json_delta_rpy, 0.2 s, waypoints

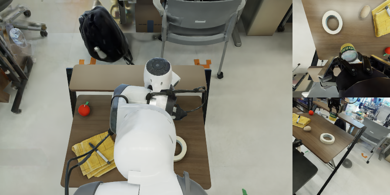R 711 -11 162, 12 -1 -99, -6 100 -2, 64. Camera 245 2 1034, 51 3 -86, 5 -100 -1

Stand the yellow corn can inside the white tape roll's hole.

{"arm": {"position": {"x": -67.9, "y": -43.5, "z": -12.7}, "rotation": {"roll": 0.9, "pitch": 2.8, "yaw": -2.2}, "grip": 0.26}}
